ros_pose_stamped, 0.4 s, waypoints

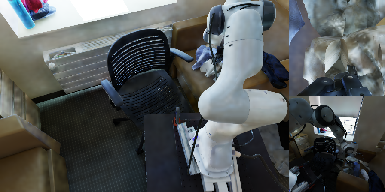R 599 -241 172, -4 -1 -100, -41 91 1, 31. Camera -266 313 1147, 54 -3 -84, -6 -100 0
pose: {position: {x: 0.5991, y: -0.2407, z: 0.1721}, orientation: {x: 0.211, y: -0.977, z: -0.001, w: 0.021}}
gripper: {position: 0.0313}

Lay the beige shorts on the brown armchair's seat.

pose: {position: {x: 0.6038, y: -0.2543, z: 0.0805}, orientation: {x: 0.216, y: -0.976, z: 0.000, w: 0.002}}
gripper: {position: 0.0000}
